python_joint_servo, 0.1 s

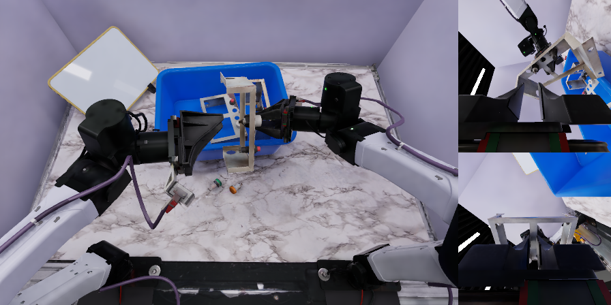R joints 21 87 54 12 -55 107, 303 -21 252, 22 95 -21, -60 -4 -80, 15. L joints -26 58 42 10 57 104, 245 57 312, 14 -99 -7, 15 9 -98, 34. Camera -24 32 715, 47 0 -89, 1 -100 1
right.servo_j([0.359, 1.514, 0.947, 0.201, -0.951, 1.871])
right.gripper.move(0.015)
left.servo_j([-0.446, 1.007, 0.727, 0.180, 0.996, 1.817])
left.gripper.move(0.034)

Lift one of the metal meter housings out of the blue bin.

right.gripper.move(0.000)
left.servo_j([-0.438, 1.012, 0.707, 0.175, 1.008, 1.826])
